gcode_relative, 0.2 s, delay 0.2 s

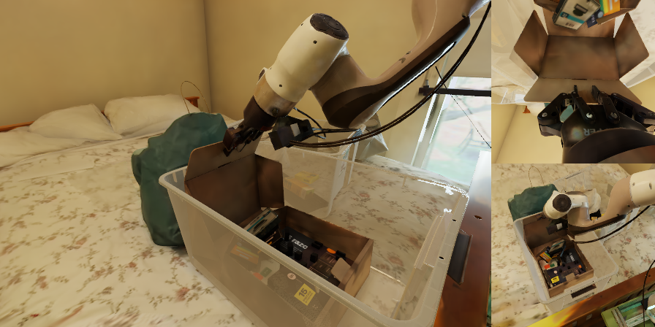R 622 427 215, 63 10 -77, -14 99 2, 41. Camera 168 783 441, 68 -60 -42, -66 -75 -1

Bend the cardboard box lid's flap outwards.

G91 G1 X0.2 Y0.0 Z-0.4 A0.0 B0.0 C0.0 S40.2
